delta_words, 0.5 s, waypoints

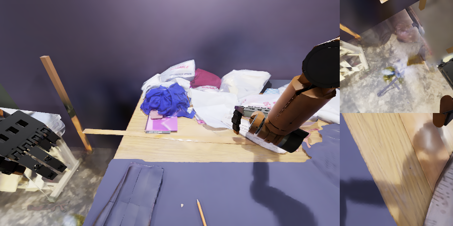R 414 557 596, -17 97 -16, -93 -21 -30, 150, tips -97 -48 166, -185 -206 112, -162 -231 107, -37 -90 43, -19 -109 35. L -474 462 302, -11 99 1, 97 11 23, 101, tips -98 62 158, -140 167 148, -116 190 146, -37 90 42, -18 109 35. Base. Camera 601, 0 60 80, 100 0 0

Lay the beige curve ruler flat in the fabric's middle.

R right 4 up 1 away 6 tipaway 0t500500500i500500500m500500500r500500500l500500500 L right 0 close 1t500499500i500500499m500500500r500500500l500500501 B500500500
